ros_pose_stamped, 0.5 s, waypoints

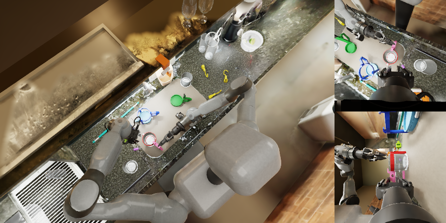R 272 88 70, -7 100 1, -1 1 -100, 26. L 376 159 115, -14 -15 -98, -54 84 -5, 29. Camera 132 133 1272, 23 -18 -96, -62 -79 0
right_pose: {position: {x: 0.2721, y: 0.0878, z: 0.0701}, orientation: {x: -0.703, y: -0.021, z: 0.031, w: 0.711}}
right_gripper: {position: 0.0258}
left_pose: {position: {x: 0.3761, y: 0.1595, z: 0.1147}, orientation: {x: 0.279, y: -0.955, z: 0.051, w: 0.086}}
left_gripper: {position: 0.0289}

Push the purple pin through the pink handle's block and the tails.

right_pose: {position: {x: 0.2720, y: 0.0878, z: 0.0700}, orientation: {x: -0.703, y: -0.021, z: 0.031, w: 0.710}}
right_gripper: {position: 0.0000}
left_pose: {position: {x: 0.3727, y: 0.2156, z: 0.1095}, orientation: {x: 0.432, y: -0.881, z: 0.106, w: 0.159}}
